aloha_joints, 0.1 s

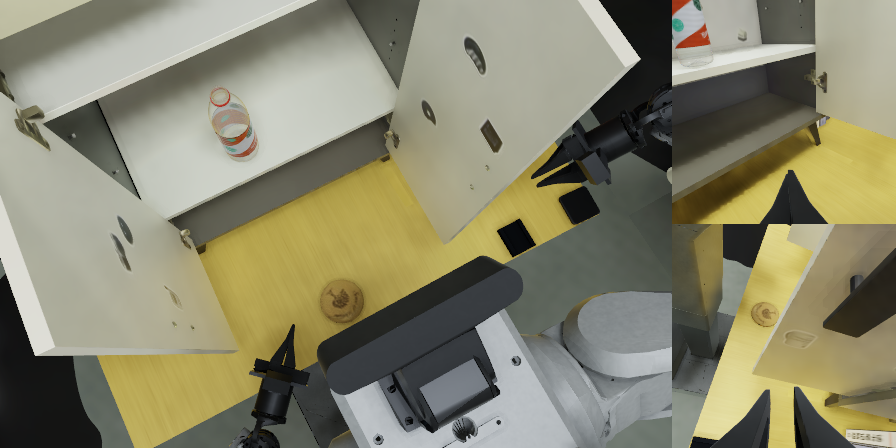R joints -47 -122 75 132 -41 32 52, 240 -356 459, 7 79 -61, 95 14 28, 15. L joints -41 71 -34 -135 12 -27 -25, 229 120 312, 72 -69 -1, -69 -72 -6, 0. Camera 159 69 1351, 19 -11 -98, -48 -88 0
[-0.709, 1.236, -0.587, -2.350, 0.213, -0.473, -0.431, 0.00, -0.819, -2.129, 1.311, 2.308, -0.707, 0.566, 0.909, 0.16]

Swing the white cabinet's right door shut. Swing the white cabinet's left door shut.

[-0.758, 1.564, -0.602, -2.289, 0.361, -0.654, -0.406, 0.00, -0.810, -2.039, 1.401, 2.272, -0.694, 0.594, 0.792, 0.13]
